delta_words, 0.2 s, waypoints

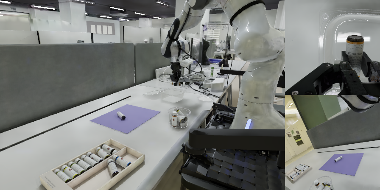R 246 297 1292, 10 99 12, -60 15 -78, 24. Camera 417, 0 28 96, 100 0 0

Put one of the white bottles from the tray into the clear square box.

R right 1 down 39 away 11 tipaway 5 cw 2 tipright 4 close 24
